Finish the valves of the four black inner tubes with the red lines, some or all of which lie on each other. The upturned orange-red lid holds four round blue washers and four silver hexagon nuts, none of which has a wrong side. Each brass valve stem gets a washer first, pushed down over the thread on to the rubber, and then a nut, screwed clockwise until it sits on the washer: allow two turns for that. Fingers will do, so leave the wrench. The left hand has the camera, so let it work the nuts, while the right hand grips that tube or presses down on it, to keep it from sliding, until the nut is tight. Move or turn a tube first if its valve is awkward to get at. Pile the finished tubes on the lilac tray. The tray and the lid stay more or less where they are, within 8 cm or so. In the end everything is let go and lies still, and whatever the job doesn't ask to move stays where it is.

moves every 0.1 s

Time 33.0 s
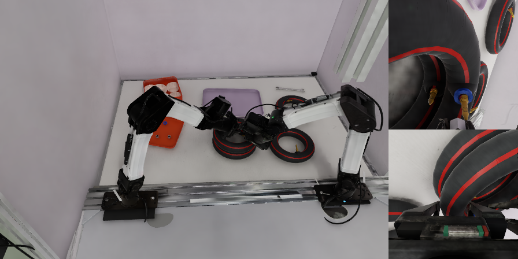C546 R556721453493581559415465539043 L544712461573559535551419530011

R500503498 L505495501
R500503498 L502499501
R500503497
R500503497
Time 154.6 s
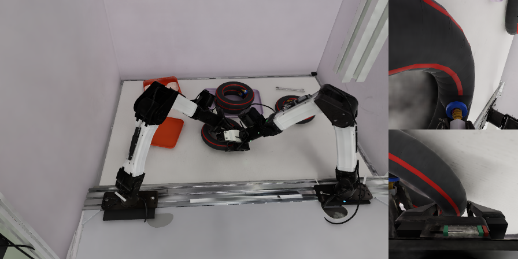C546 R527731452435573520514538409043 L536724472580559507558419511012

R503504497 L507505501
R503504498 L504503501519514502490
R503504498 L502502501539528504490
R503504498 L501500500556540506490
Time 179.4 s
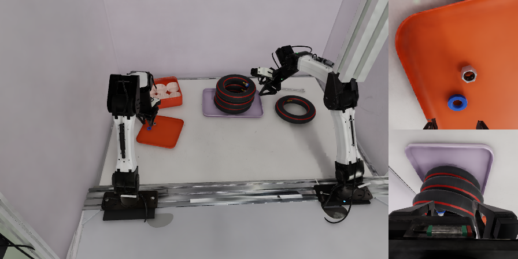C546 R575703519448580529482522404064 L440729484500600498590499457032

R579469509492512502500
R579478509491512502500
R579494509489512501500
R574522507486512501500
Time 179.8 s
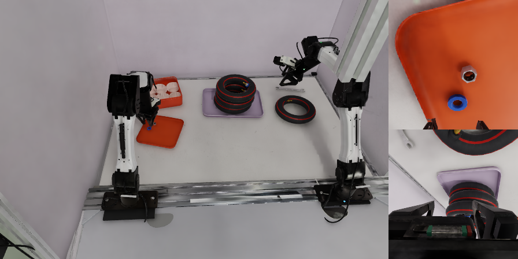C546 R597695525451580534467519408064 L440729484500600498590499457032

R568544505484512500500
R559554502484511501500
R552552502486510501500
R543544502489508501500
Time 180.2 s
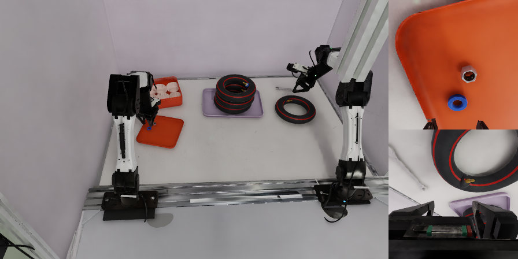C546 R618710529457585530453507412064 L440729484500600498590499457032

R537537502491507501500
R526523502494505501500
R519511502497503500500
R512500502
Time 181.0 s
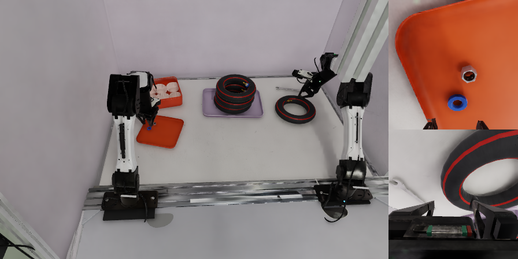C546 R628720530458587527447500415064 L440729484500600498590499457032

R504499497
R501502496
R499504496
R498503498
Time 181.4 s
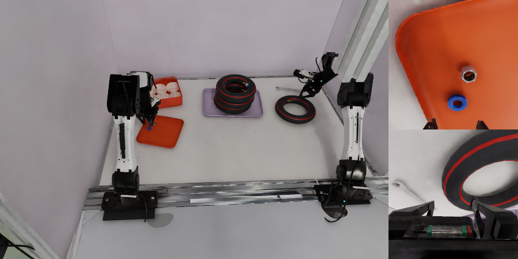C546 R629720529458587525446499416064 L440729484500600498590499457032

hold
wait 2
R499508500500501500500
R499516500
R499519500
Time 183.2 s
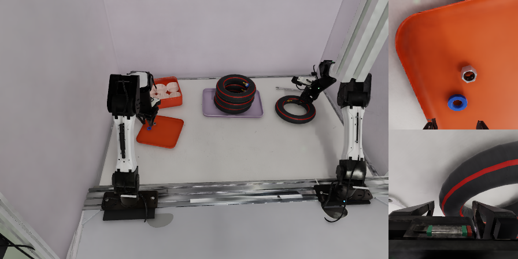C546 R629730529458587526446499416064 L440729484500600498590499457032

R499506500
R499505499
R499503500
hold
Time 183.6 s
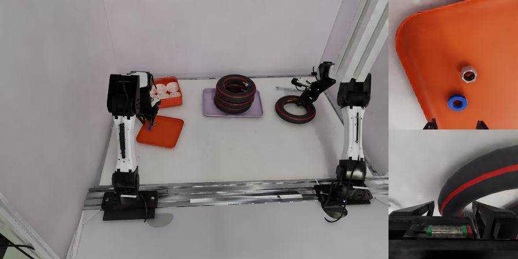C546 R629732528458587525445498416064 L440729484500600498590499457032

hold
hold
hold
hold
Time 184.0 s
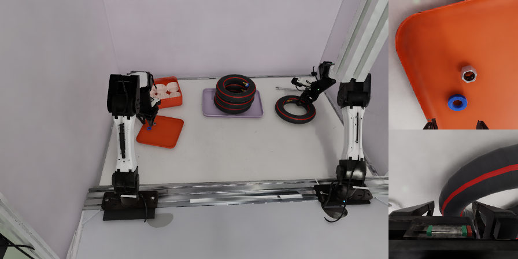C546 R629732529459587526445498417064 L440729484500600498590499457032

R500499500500500500470
R500499500500500500470
R500499500500500500480
R500499499500499500491
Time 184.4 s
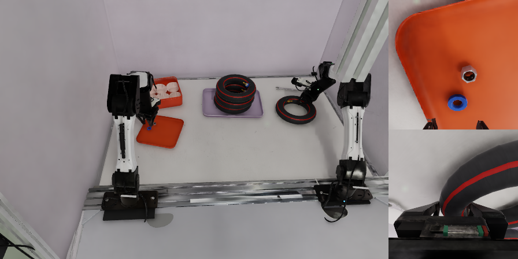C546 R629732529459587526444498417044 L440729484500600498590499457032

R500499499500499500492
R500499499500499500492
R500494499
R500488499
R499475499
R499462500
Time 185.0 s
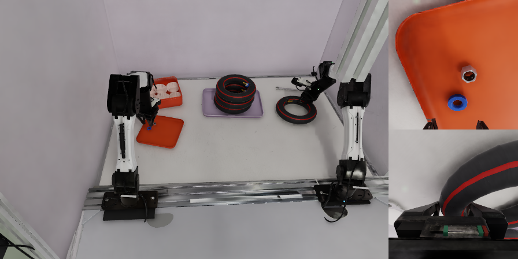C546 R629732528459588525444497417044 L440729484500600498590499457032

R498456502
R498457501
R498469496
R498477494
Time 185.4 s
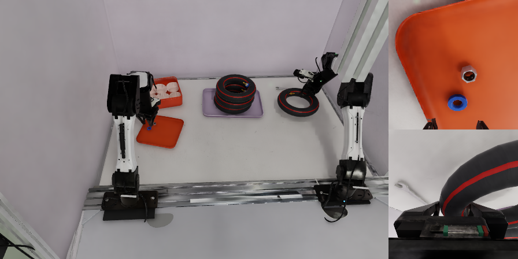C546 R630720530460588526444499417044 L440729484500600498590499457032

R498485495
R498487497
R498489500
R498491500
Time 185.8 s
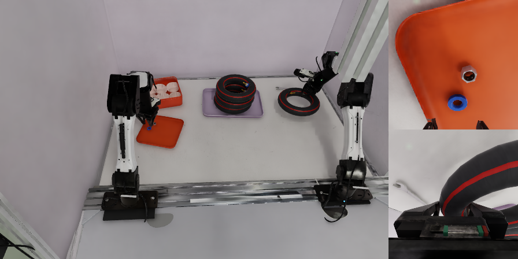C546 R630719529459588525444498417044 L440729484500600498590499457032

R498491501
R499492501
R499493501
R499496500
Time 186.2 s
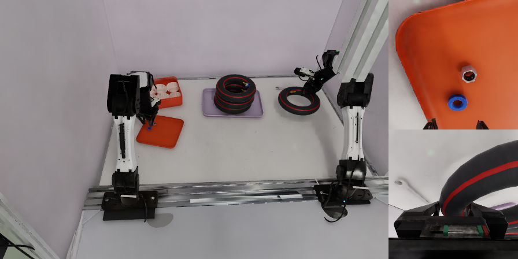C546 R630718529459588525445498417044 L440729484500600498590499457032

R498498500
R498498500
R498498501
R499498501
R499498501
R499498501
R498498501
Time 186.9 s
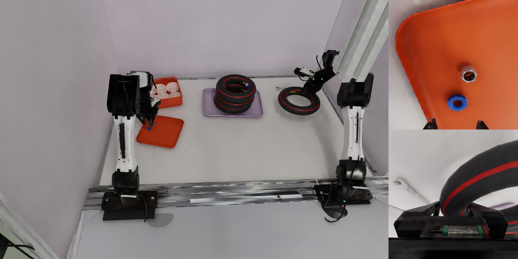C546 R629717529459588525445498417044 L440729484500600498590499457032

R499498501
hold
hold
hold
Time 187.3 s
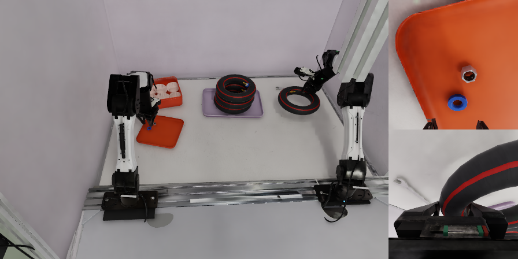C546 R629717529459587525445498416044 L440729484500600498590499457032

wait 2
R496500492500504500490
R492500484500507500490
R482498462500515500490
R474486450504522499490
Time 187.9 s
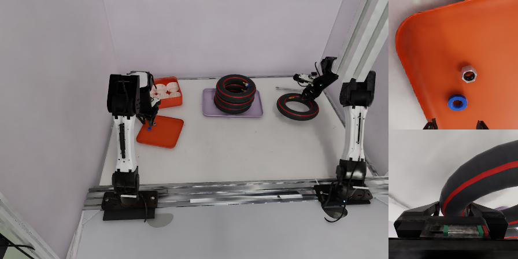C546 R626723519459589520440490420044 L440729484500600498590499457032

R467476444508529497490
R466471448511533496490
R468478453511537496490
R470488452509540497490
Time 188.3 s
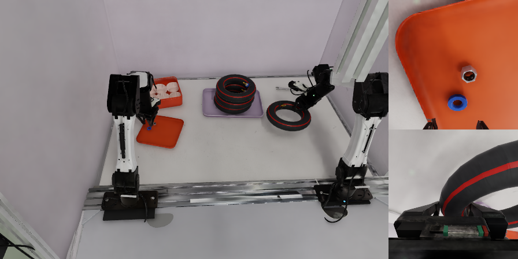C546 R611716495467589531424495435044 L440729484500600498590499457032

R466495453506543497490
R462496455506545497490
R455495463506548498490
R453496468507550498490
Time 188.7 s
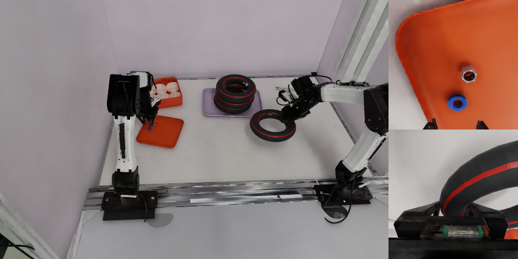C546 R592715476480590539409498459044 L440729484500600498590499457032

R450498476507552498490
R450500480506553498490
R446500490507554497490
R444500495508553497490
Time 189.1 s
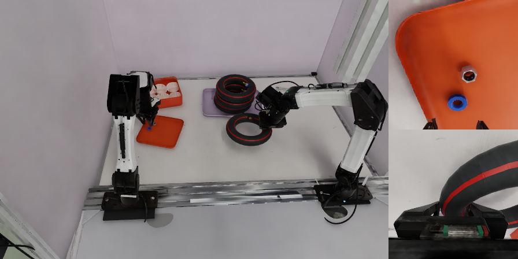C546 R567716466496591541400499493044 L440729484500600498590499457032

R444500496508552496490
R446500494508550495490
R463509496508543494490
R481518496508535492490
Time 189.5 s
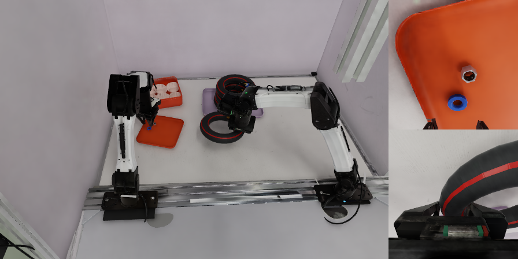C546 R543717463508591540404497526044 L440729484500600498590499457032

R507524499508525490490
R518524505508517490490
R521516511510511491490
R517510513511507493490
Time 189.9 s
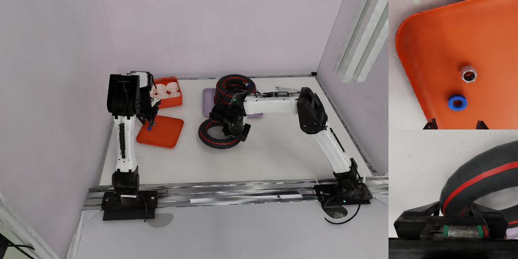C546 R540724459517592536410500543044 L440729484500600498590499457032

R517508513510504492490
R516507513510503492490
R514505513510503493490
R513505513510503493490
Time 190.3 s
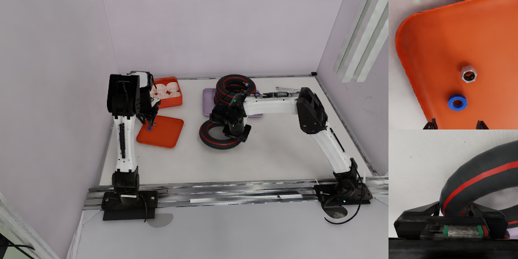C546 R541725459519591536410501544044 L440729484500600498590499457032

R513505513509502493490
R513504513509502493490
R512504513509502493490
R510502512508502495490
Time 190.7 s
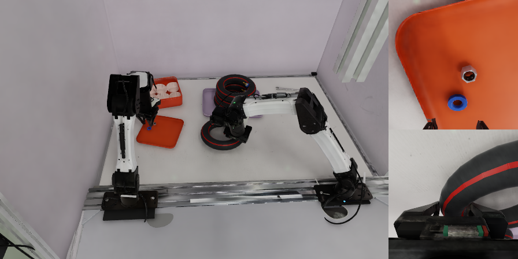C546 R543727460522590539411503545044 L440729484500600498590499457032

R507499510507501496490
R505496508505501498490
R502495506504500499490
R501496504
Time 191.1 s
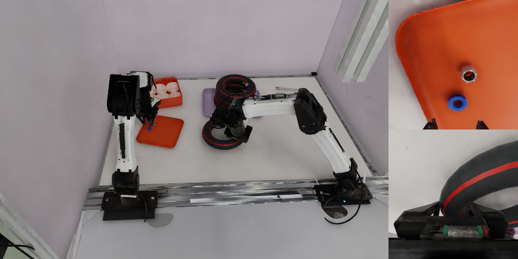C546 R544727462525587543411503546044 L440729484500600498590499457032

R500497502
hold
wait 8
R499502499 L500505500
R499505499 L501511500
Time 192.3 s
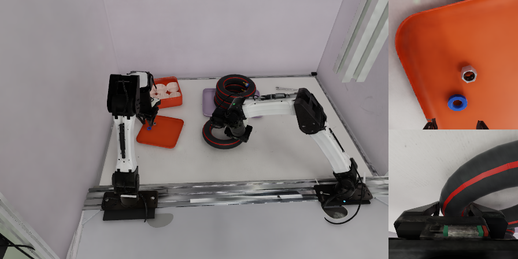C546 R544727462525586544411502546044 L440729483500600498590499457032

R499510499 L501514500501501499500
R500515499 L501515501
R500515499 L502513503
R499514499 L502511504
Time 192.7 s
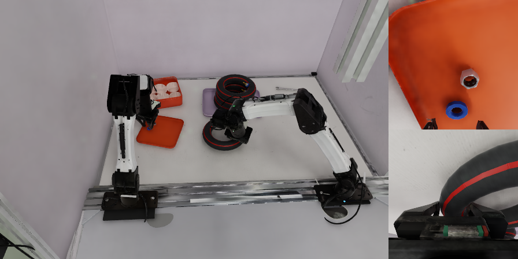C546 R545729462525586544411502546044 L440732483500600498590500457032

R498511500 L502510504
R499511499 L501511501
R500510499499500499522 L501510501
R501510498498500499522 L501511500
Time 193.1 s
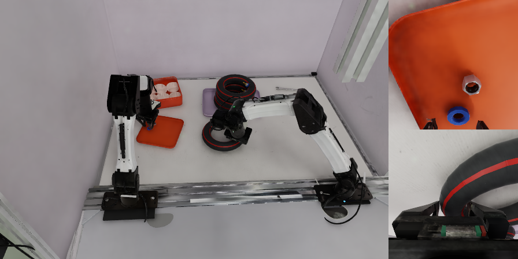C546 R544730463524586544411501546046 L440733484500600500590500457032

R501509499498500499518 L502510500
R502509498 L501510499
R503507500500498500500 L501510499
R503505501503495501500 L501510498
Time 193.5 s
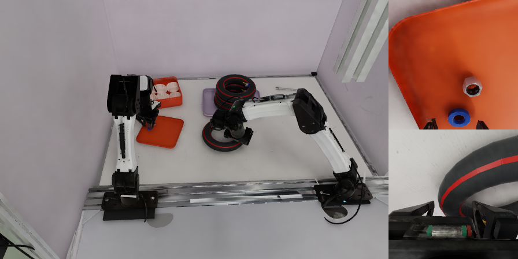C546 R544731463523586545411500546064 L440733484500600501590500457032

R504501505509489506500 L501509499
R500489512515483512500 L501509498
R497480516519480518500 L501508499
R492481520520479520500 L501508498
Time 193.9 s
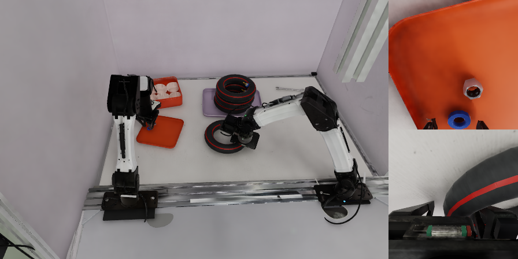C546 R550734463512583554406491534064 L440734484500600500590500457032

R484484523520481521500 L501507498
R480486523518483520500 L501503499
R479489519514487517500
R480491514510490514500
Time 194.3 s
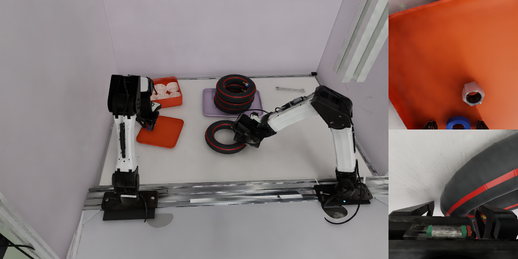C546 R550733468494575566405476520064 L440736483500600499590500457032

R483493508506493510500
R486494503502494507500
R489495500500495505500
R491496499500496504500
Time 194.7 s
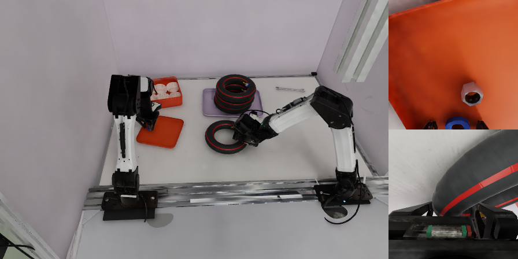C546 R547732470488571569406470515064 L440736483500600499590499457032

R492496499500497504500
R493496499500497503500
R495496498500498503500
R497497498
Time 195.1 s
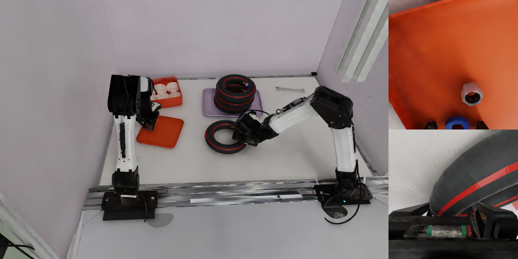C546 R546732470486571569406468513064 L440736483500600499590499457032

R497497499
R497497499
R498497499
R498497500
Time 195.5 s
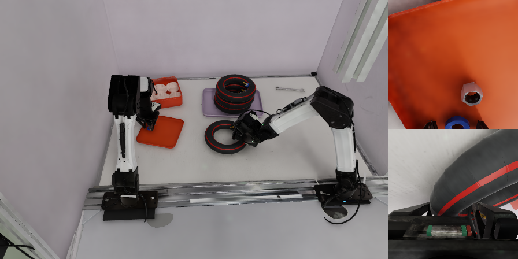C546 R546732469484571569406467512064 L440736483500600499590499457032

R499497500
R499497500
R500497501
R500498501
R500497501
R500498501
R500498501
R500498501
R500498501
R501498501
R501498502
R501499501
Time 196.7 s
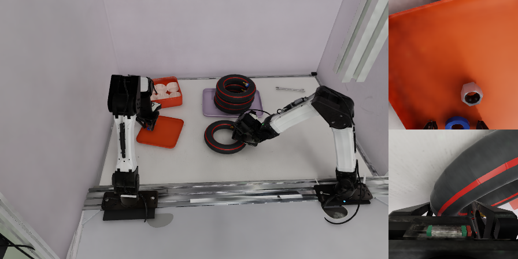C546 R545732469483571569407466512064 L440736483500600499590499457032

hold
hold
hold
R501500501500501499470 L500500500500500500483
R501500501500501499470 L500500501500500500483
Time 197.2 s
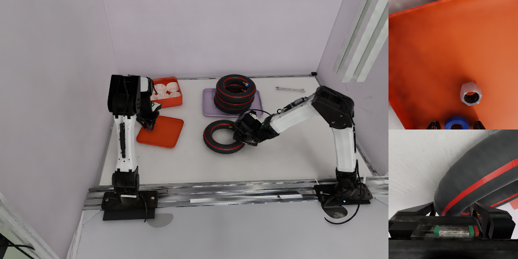C546 R546732469483571569407466512055 L440736483501600499590499457027

R500500501500500499480 L500500501500500501488
R500500501500500499489
R500500501500500499489
R500500501500500499489
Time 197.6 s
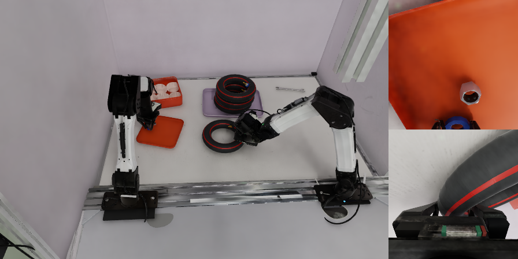C546 R546732469483571569407466512046 L440735483501600499590499457019

R500501501 L499495500500500501506
R500503501 L499490500
R500503500 L513475498502495496500
R500503500 L526463495503491491500
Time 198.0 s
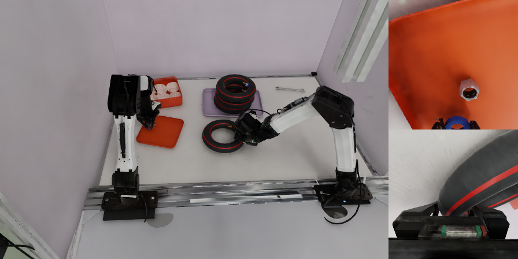C546 R546732469484571569407466512046 L441734483502600498591498458019

R500503500 L548453490506485484500
R500503501 L564444489509480478500
R500503501 L575447488511476473500
R500503501 L578459483509474471500
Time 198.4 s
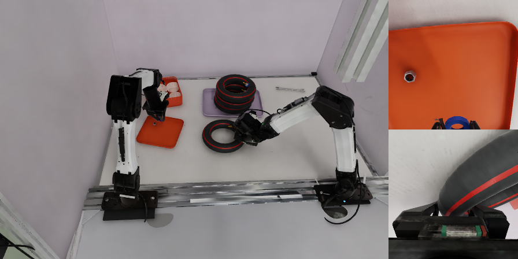C546 R546732469484571569407466512046 L459718481518598509594485470019

R500503500 L580478481506473469500
R500503500 L582488486506472469500
R500503500 L585493491508471468500
R500503501 L586491496510470467500
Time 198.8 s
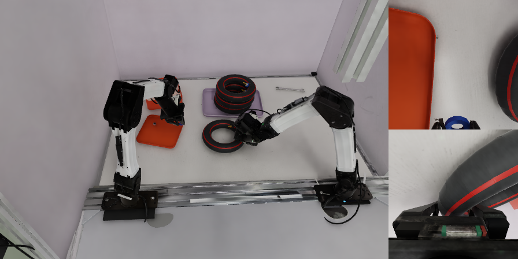C546 R546732469484571569407467512046 L483717472538591517593464490019

R500502501 L587487500512470466500
R500502500 L587483504514469465500
R500503500 L585481507515468465500
R500502500 L583480509515467465500
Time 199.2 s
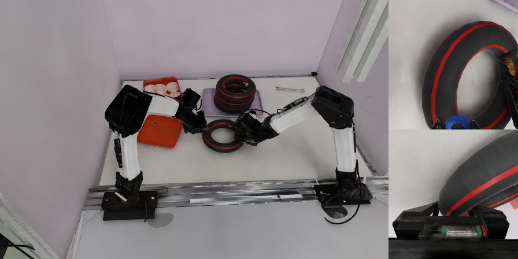C546 R545732470484571569407466512046 L509719465554578533581442506019

R500502500 L569483518513471470500
R500502499 L555492526511475475500
R500502499 L532500530508481483500
R501502499 L519498533507485488500
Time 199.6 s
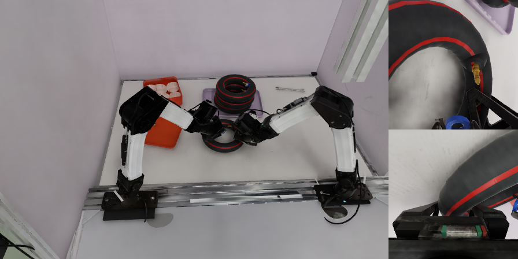C546 R545732470484570569407466512046 L526723466558568546569430516019

R501502499 L515488528508490490500
R501502499 L514481525508493491500
R501502499 L509481519508495492500
R501502499 L506485515506496494500
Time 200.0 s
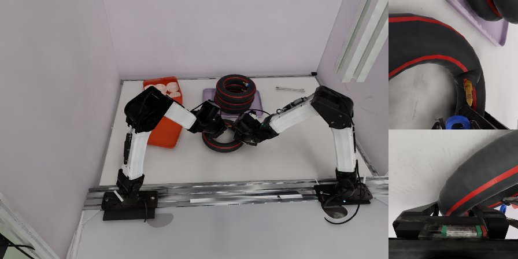C546 R545732470484570569407466512046 L528722470558564550566427517019

R501502499 L504487512506496495500
R501502499 L503488511505497495500
R501502499 L503488511505497495500
R501502499 L503488511505497495500
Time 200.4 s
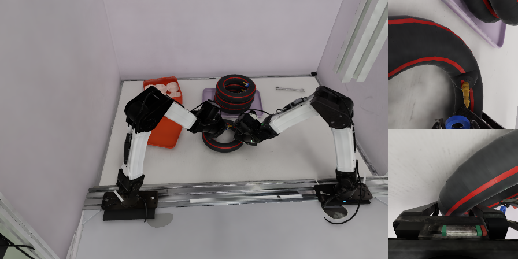C546 R545732470484570569407466512046 L529721471559563551565426517019

R501502499 L503490510505497496500
L502492507504498497500
R501502499 L502495505502499498500
L501497502
